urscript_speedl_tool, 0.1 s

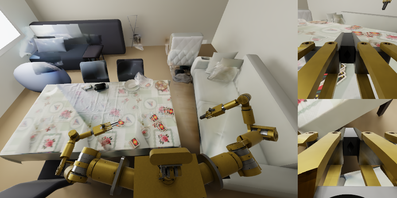R 496 1019 564, -47 88 10, 43 13 90, 0. L -336 1090 546, 88 12 46, 47 -6 -88, 0. Camera 1201, -1 79 62, 100 1 0

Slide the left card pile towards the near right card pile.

speedl(in_tool([0.000, 0.000, 0.000, 0.00, 0.00, 0.00]), a=5) # right
rq_move(255) # right
speedl(in_tool([-0.171, -0.115, -0.046, 0.45, -0.16, 0.06]), a=5) # left
rq_move(255) # left
